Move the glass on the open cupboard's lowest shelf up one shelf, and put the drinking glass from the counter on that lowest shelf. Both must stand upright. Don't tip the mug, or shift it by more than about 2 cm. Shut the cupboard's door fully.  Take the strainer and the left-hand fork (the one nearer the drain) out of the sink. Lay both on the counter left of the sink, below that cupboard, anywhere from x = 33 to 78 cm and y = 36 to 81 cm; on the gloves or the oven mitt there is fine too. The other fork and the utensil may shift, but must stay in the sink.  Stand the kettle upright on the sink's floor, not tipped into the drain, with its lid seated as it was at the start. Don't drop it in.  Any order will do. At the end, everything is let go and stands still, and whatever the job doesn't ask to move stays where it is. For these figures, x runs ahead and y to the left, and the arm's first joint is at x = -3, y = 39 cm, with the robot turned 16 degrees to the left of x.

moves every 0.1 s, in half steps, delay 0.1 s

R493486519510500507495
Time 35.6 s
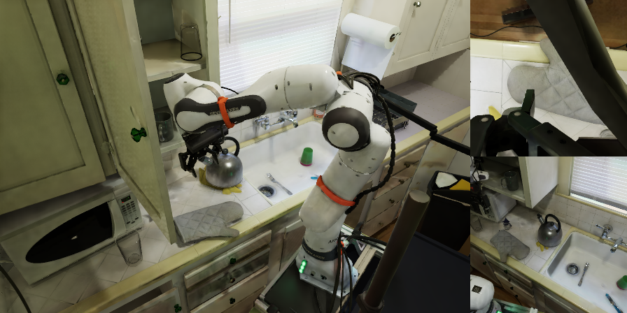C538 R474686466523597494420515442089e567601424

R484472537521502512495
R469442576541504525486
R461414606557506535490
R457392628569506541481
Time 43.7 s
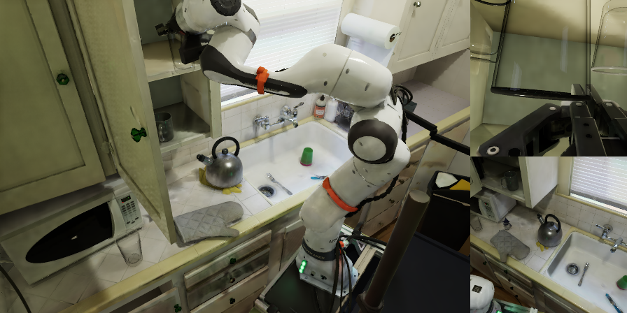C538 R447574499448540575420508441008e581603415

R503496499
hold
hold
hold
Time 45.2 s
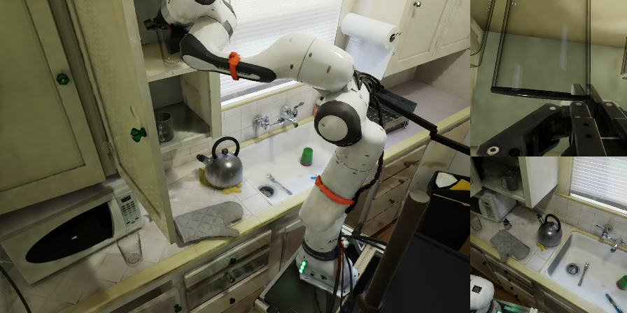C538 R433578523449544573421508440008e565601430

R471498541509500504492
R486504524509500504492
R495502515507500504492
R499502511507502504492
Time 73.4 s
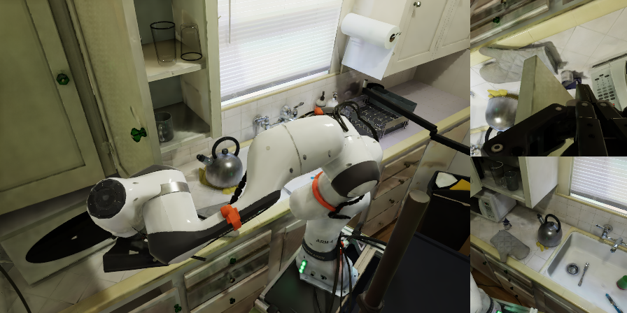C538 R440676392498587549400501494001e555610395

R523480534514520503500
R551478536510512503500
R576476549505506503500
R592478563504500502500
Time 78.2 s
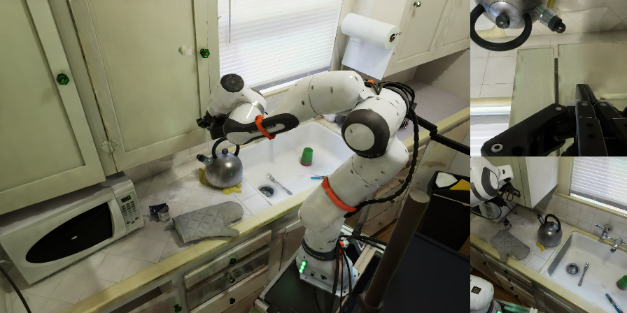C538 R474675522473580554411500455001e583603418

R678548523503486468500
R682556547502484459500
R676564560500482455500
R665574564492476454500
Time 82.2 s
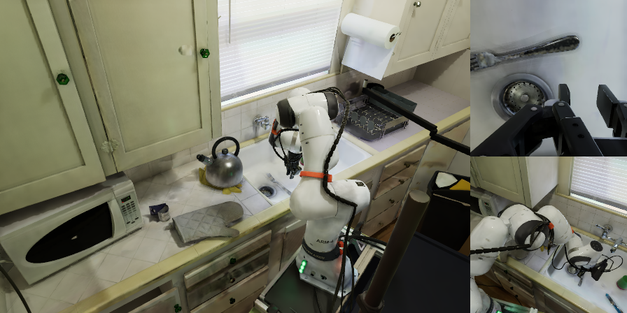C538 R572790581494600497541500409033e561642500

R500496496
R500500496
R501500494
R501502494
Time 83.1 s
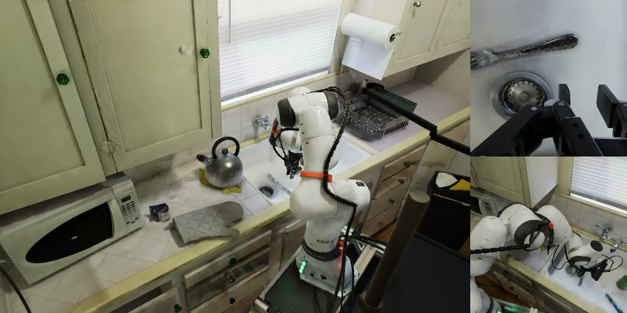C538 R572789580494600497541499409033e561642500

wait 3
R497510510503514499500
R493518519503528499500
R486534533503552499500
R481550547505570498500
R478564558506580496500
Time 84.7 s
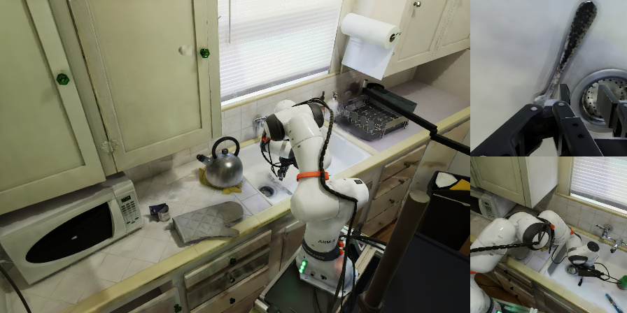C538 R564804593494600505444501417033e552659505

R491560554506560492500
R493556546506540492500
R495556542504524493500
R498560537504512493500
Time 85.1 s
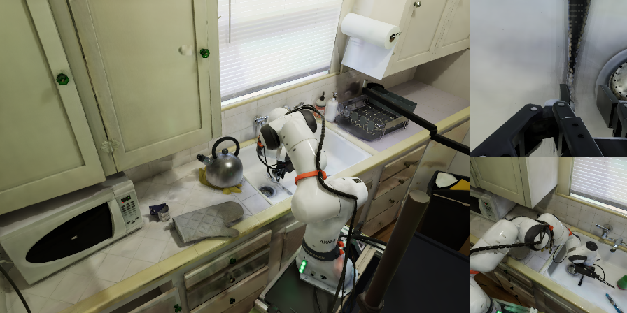C538 R563810597498600507423503437033e548668507

R499564533503506495500
R498566526503502495500
R499566524
R500552522
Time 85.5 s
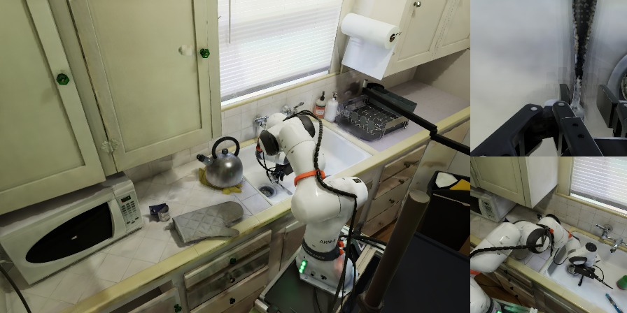C538 R562816599499600507420504440033e548675508

R500538522
R499526520
R498518517
R499516515502500496468
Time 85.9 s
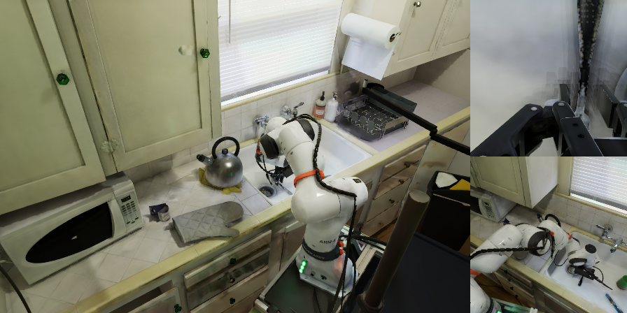C538 R563820600500600508420504440033e548679508

R499516515502500496468
R499516511502500496471
R499514506501498498480
R499508502499498497490
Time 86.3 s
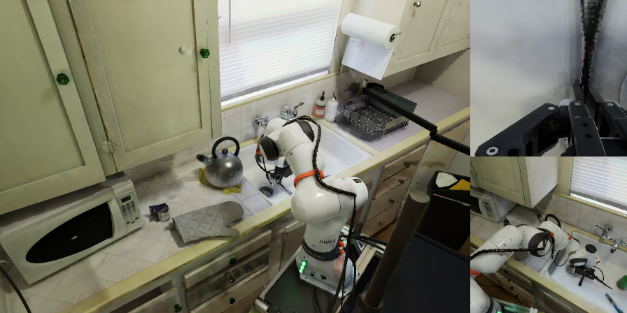C538 R563821602500600509420505440009e548681508

R499508497498500499492
R499484493498500499492
R499460488498500499492
R497420479
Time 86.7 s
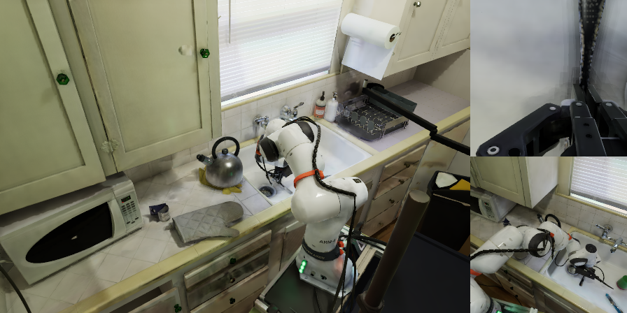C538 R563821603500600509420506440008e548681508

R496382471
R490346444495482502492
R485326417492462503492
R481316381489442504492
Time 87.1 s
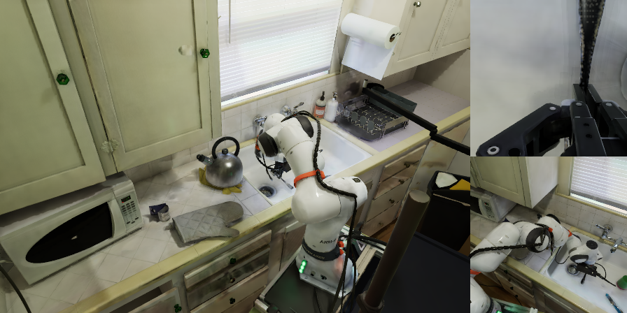C538 R563807604501599511423508436008e546669506

R480314356487430503492
R470318336487422505492
R460322324488418507492
R443334313488414507492
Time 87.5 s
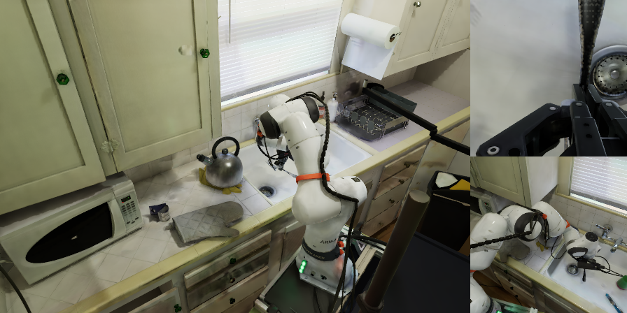C538 R562787594499600509444507418008e547648499

R429344309488412507492
R411366305493416505492
R398384305496422504492
R384408306500430504492
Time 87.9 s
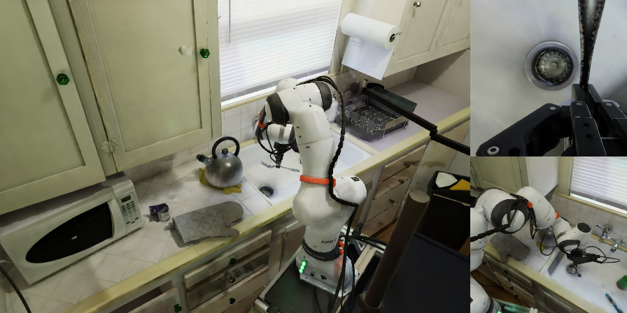C538 R553768575496600503478502403008e550626485

R378426313503434504492
R376442323505436503492
R377454330508438502492
R379458338510440503492
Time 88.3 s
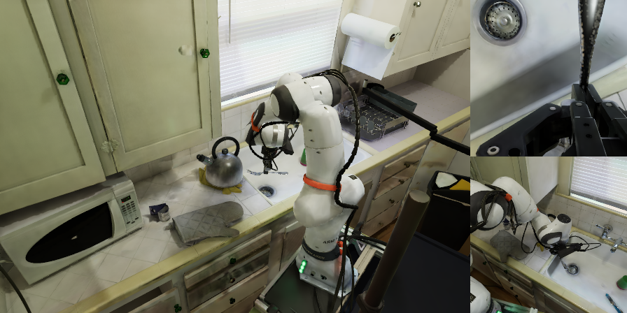C538 R533761552494600500506500400008e551614469

R379462342510440503492
R381464348510440503493
R382466350510440503493
R379474358510450503493
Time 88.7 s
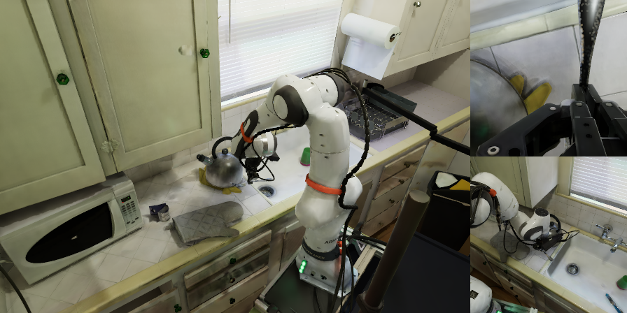C538 R510758529493600499535502406008e550609458

R378480364510460503493
R379492375508474502493
R382500386508484502493
R399506406506490501493
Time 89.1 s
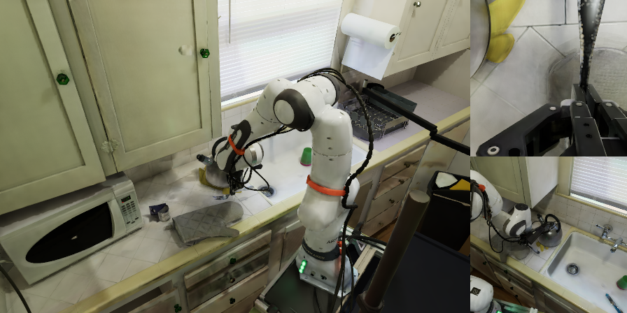C538 R492758513492600499548503412008e548608453

R413512424506494501493
R436512448506496501493
R450510466506496501493
R471504481506494501493
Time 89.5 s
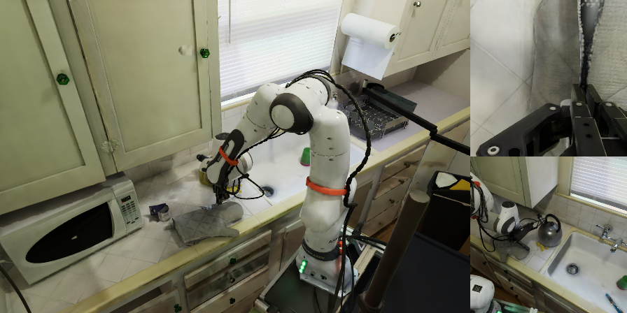C538 R478760501492600500549504413008e543609451

R485500490504494500493
R494496495504494500493
R496492496504494502493
R496492494504494502493
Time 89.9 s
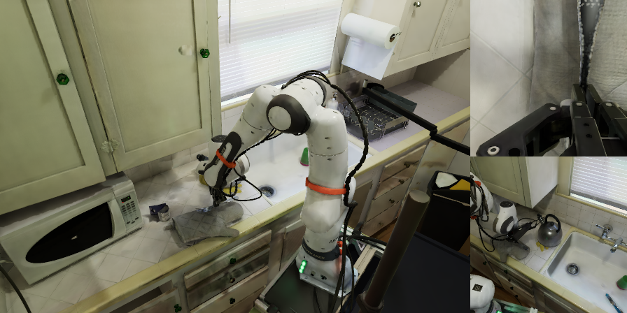C538 R477761500492600500549504413008e541610451

R498492495504494502493
R498492495504494502493
R502492496
R504494496
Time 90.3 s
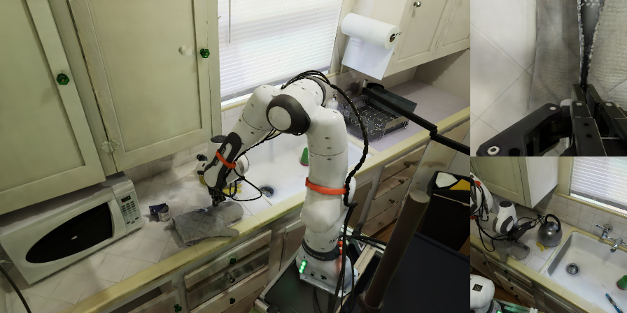C538 R475760500492600501551505414008e541610451

R508494497
R510494498
R508494497
R505494498
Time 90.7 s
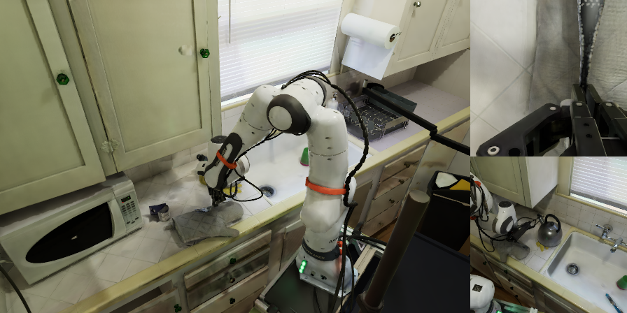C538 R476760500492600501551505414008e541610451

R502496496
hold
hold
hold
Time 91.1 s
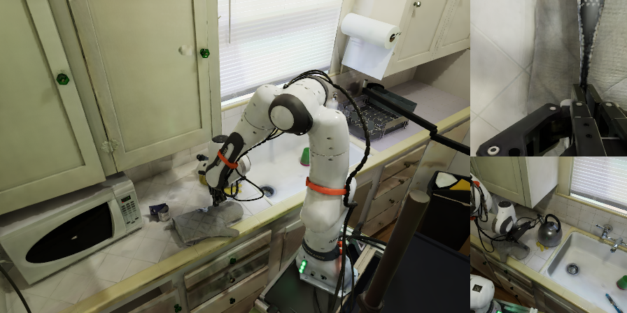C538 R477759499491600501551506414008e542609451

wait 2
R497520501
R494536499
R492550498
R492560498
R491550500
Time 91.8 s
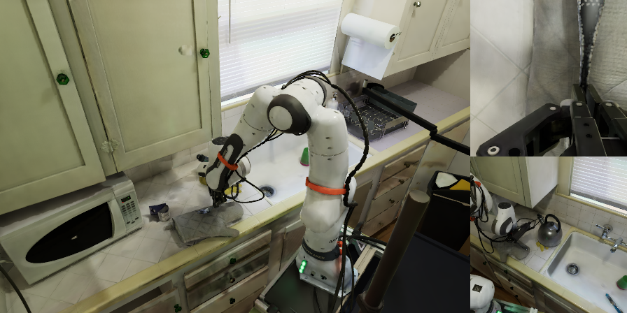C538 R476762499491600502551506414008e541610452

R492536503
R490522506
R489514508
R487510509500502500523
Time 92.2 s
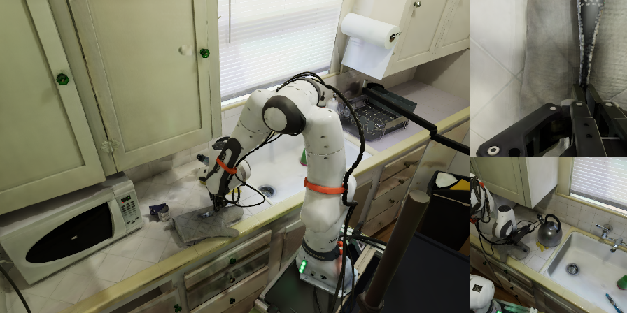C538 R477766498492600502552506414008e538612454

R488510507500502500523
R490510506500502500521
R494512504500502500512
R503484504
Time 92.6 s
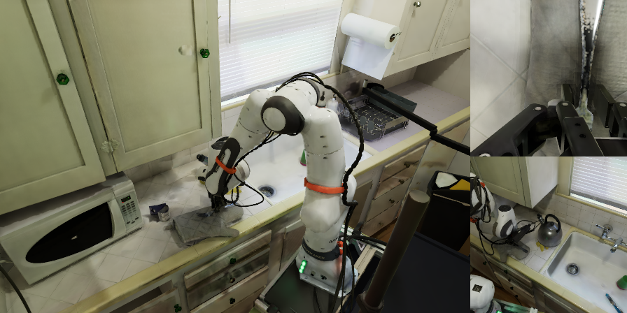C538 R476766499491600502551506414029e538612454

R512456504
R538428519498504499500
R565404532498506499500
R611414559496514500500
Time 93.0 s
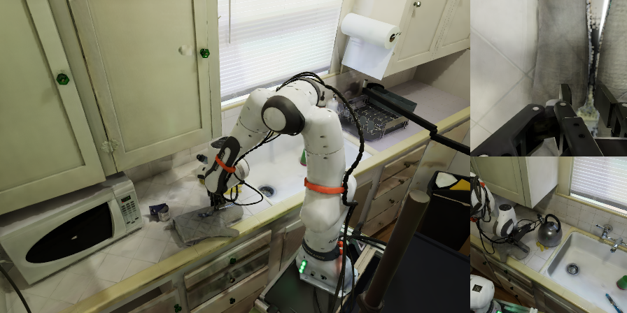C538 R476764501491600502549507413030e539611454

R649430578495520502500
R675454589493524501500
R681472589490524502500
R676478587489524504500
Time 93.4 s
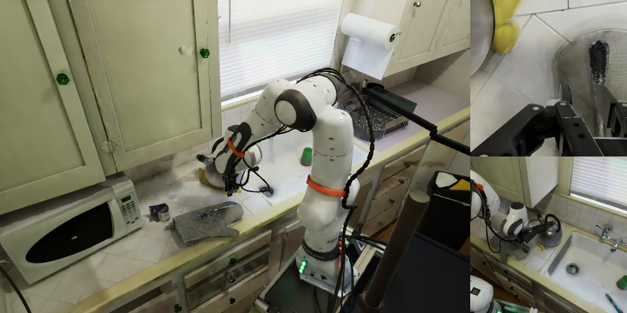C538 R494756516490599503538507408030e549607452

R666480584488524505500
R656482586490524506500
R649482591490526506500
R636492603491528509500
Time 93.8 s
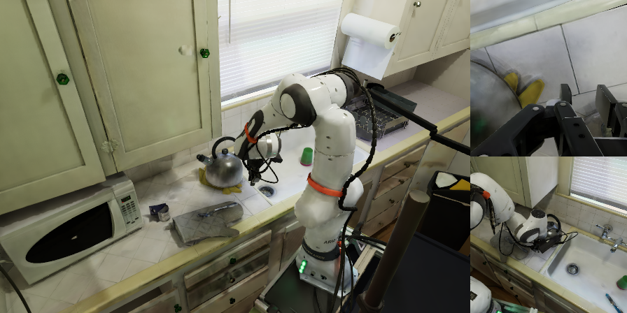C538 R520755532490599502522504403030e555607456

R626506616490532511500
R610530630491538513500
R597548642493544514500
R576574649494550517500
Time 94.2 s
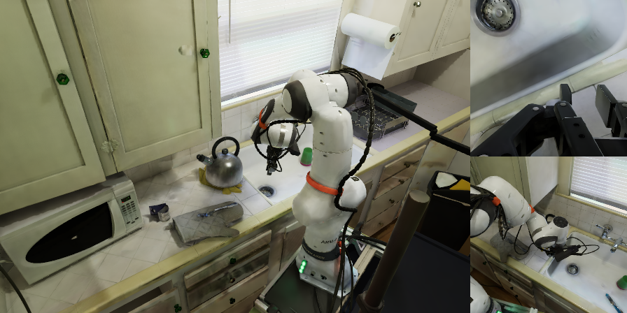C538 R541755550486599503501504400030e558610464

R558594654496554518500
R533624641497542516500
R512648629497530514500
R489668604497514510500
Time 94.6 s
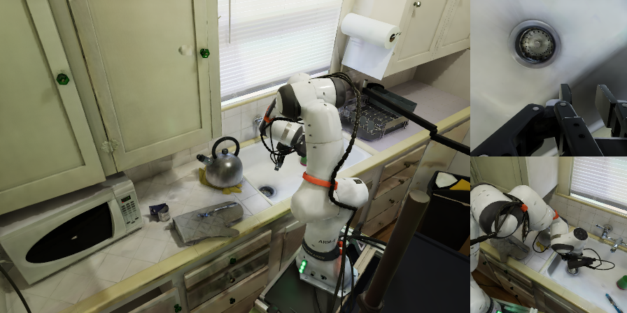C538 R552767570481598507474502404030e557622482

R475676586500504509500
R473660569502498505500
R472640557504498504500
R479600548504496504500
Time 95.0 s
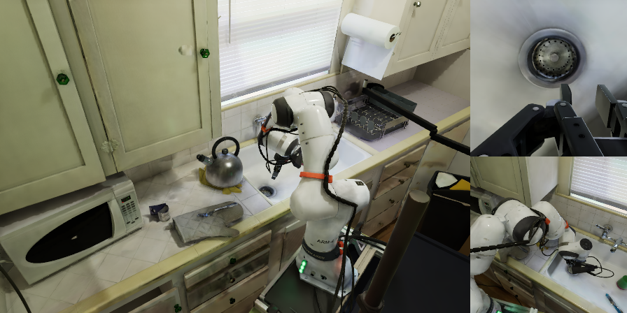C538 R551792580480598506468499405030e556642499

R481568542504496504500
R488532534504496504500
R491508527506496505500
R493494519504496504500
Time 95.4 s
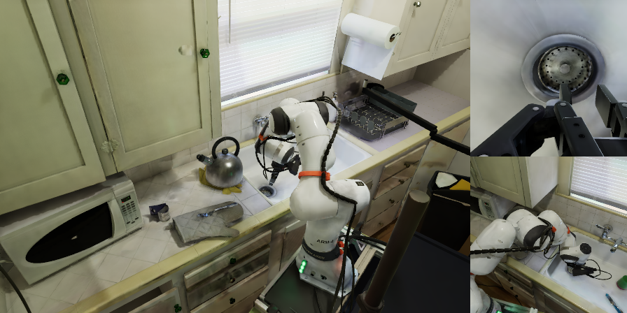C538 R549805584480598506468499405030e556653505

R494488513504496504500
R494488508504496504500
R494490504503496504500
R495490502
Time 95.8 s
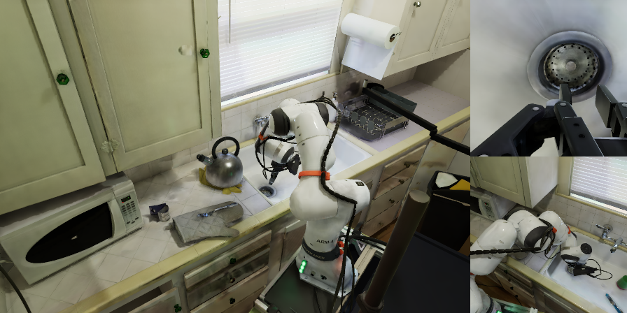C538 R548805586479598507468500405030e556654505

R497492501
R498492499
R499492497
R499494497
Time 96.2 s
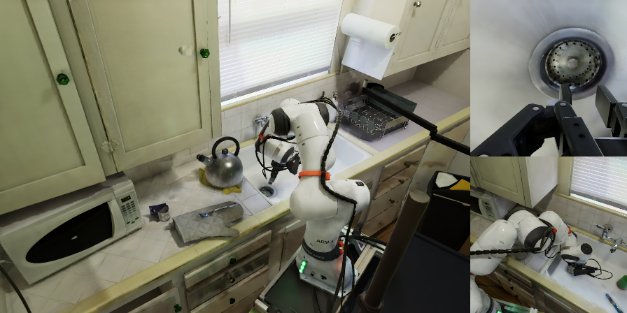C538 R548804586478597508470501405030e556654505

R500494496
R498494495
R498496495
R499496493
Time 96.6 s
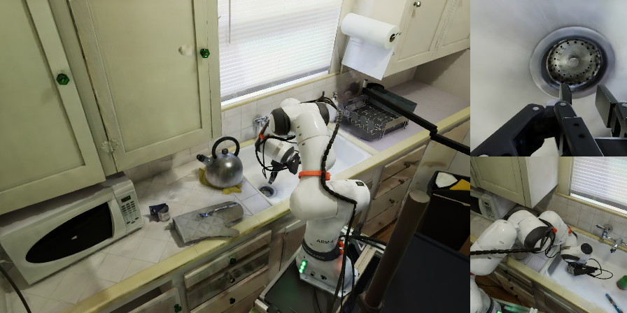C538 R548804587478597508470501405030e556654505

R501498494
R502500492
R501500494
R500500496
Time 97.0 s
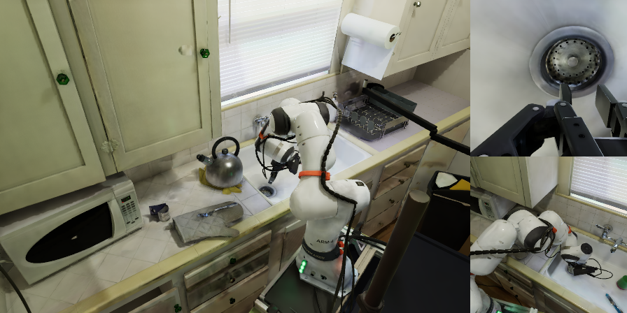C538 R548804586478597508470501405030e556654505

hold
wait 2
R496520500
R490540502
R485572504
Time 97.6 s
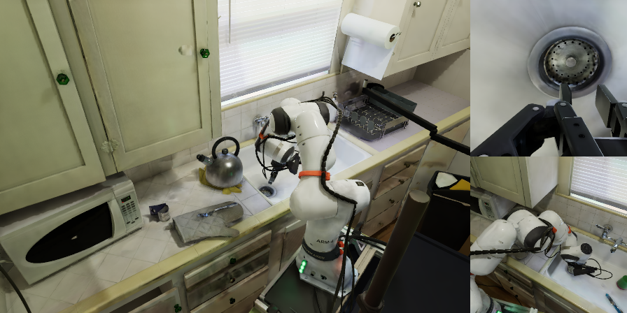C538 R548804586478597507470500405030e556654505

R482602509
R482614518
R487616527
R490602533505502498500
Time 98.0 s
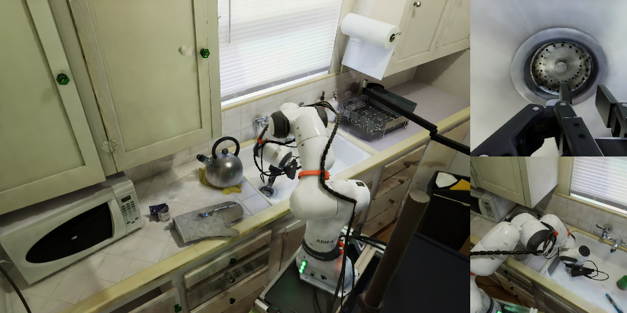C538 R544813583477597504471497404030e556660507

R492586534507502499500
R494572535507502499500
R495564533507502499500
R496560531506502496500
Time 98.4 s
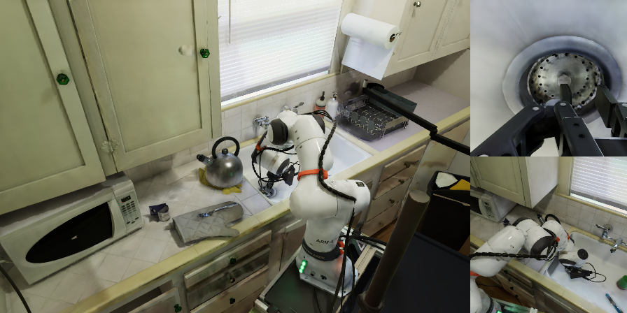C538 R542823584476597505470497405030e556669509

R497558528506502496500
R499548524506502496500
R500540522504502496500
R501530521504502496500
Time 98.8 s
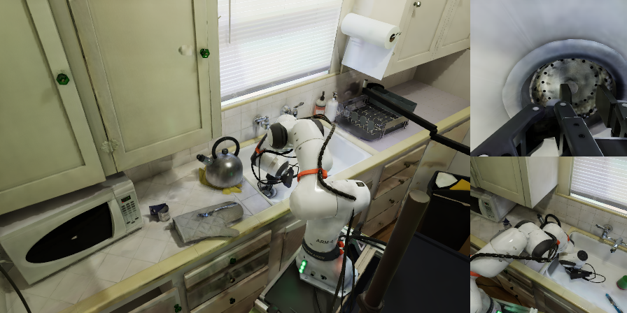C538 R541827585476597505470498404030e556674510

R504526520504502496500
R503524517504502496500
R504524515504502496500
R503522513504502496470
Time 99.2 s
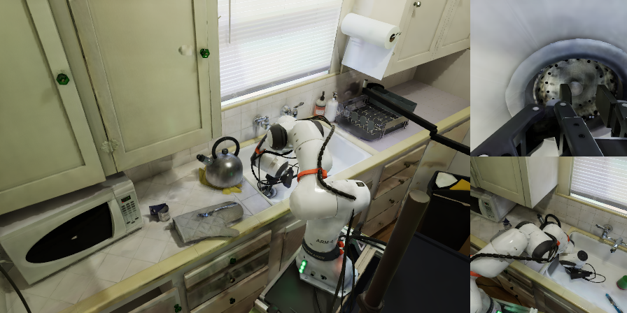C538 R541828586476597506470498405030e556676510

R503518508502502496470
R502510505502500496473
R501502503501500498483
R499502502501500498486
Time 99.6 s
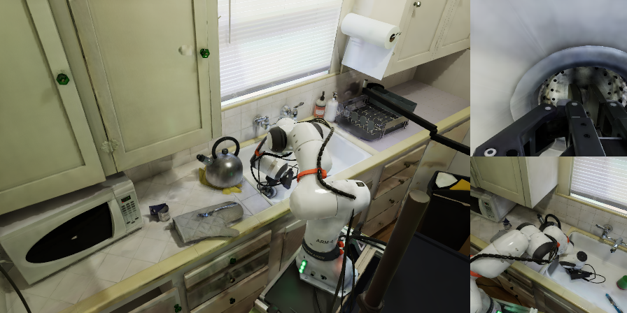C538 R542830587477597507469500405014e556678510

R500502500501500498486
R500502500501500498486
hold
hold
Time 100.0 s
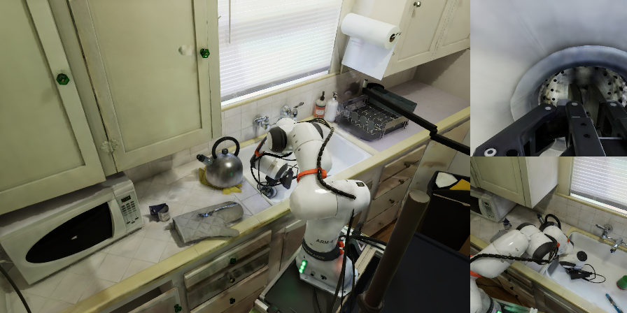C538 R542830587477597507469500405014e556678510

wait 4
R500478500
R500454500
R499422497
R500390496
R502352479499504497490
R500320464497510496490
R502294436494516495490
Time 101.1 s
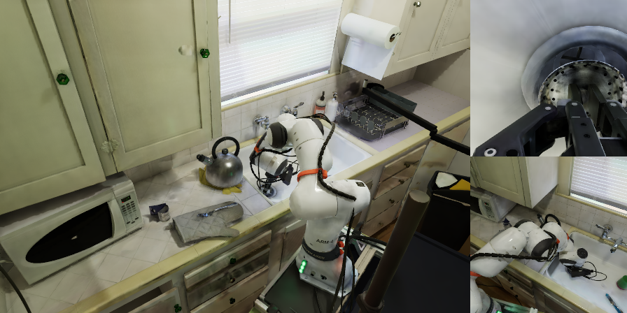C538 R541821589478597510468502405014e555670508

R508284408490518493490
R509282386488520492490
R511282374487522491490
R504286361486522493490
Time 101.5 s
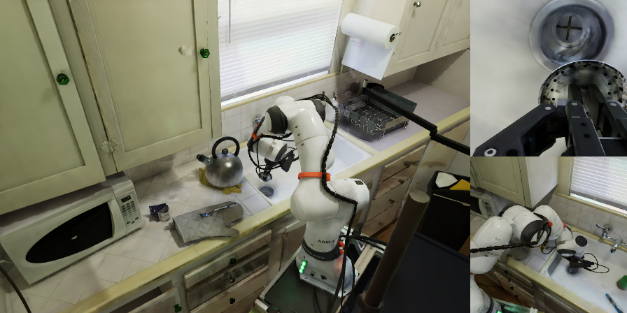C538 R540795587482598512460504409014e551647500

R496292351486524493490
R472310335486528497490
R450330321487530500490
R423364308491534505490
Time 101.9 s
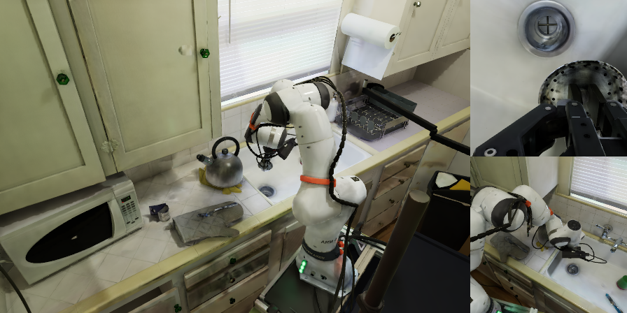C538 R537768575489599512449505414014e548625483

R407394300492536507490
R396426299496536509490
R393446306497536510490
R389466318500536509490
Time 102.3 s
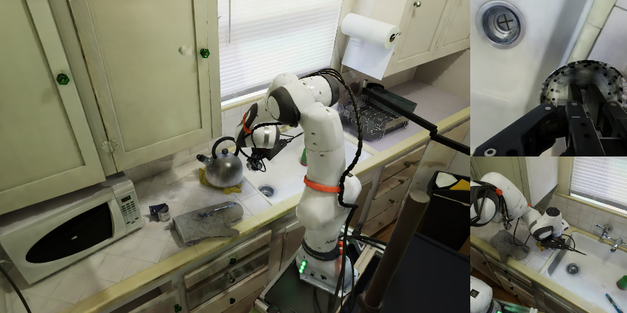C538 R517753551490599513433503426014e548611462

R385476332502538510490
R376494358505530512490
R367510381508522515490
R365532416510514516490
